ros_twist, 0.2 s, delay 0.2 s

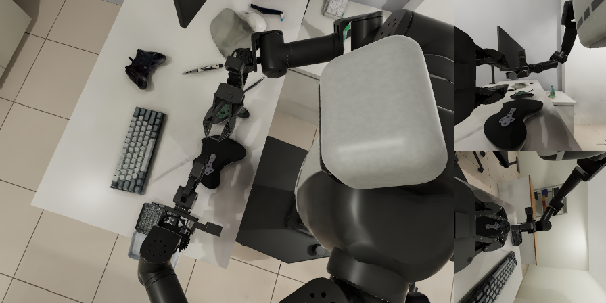R 340 -29 138, 1 99 -14, 100 -1 -6, 36. L 341 31 143, 0 -100 -7, 3 7 -100, 42. Camera 222 149 940, 8 -19 -98, -93 -38 0

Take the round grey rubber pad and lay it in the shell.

right_twist: {linear: {x: -0.029, y: 0.011, z: -0.053}, angular: {x: -0.92, y: -0.47, z: 0.22}}
right_gripper: {position: 0.025}
left_twist: {linear: {x: -0.009, y: 0.113, z: -0.015}, angular: {x: 0.61, y: -1.01, z: -0.27}}
left_gripper: {position: 0.042}
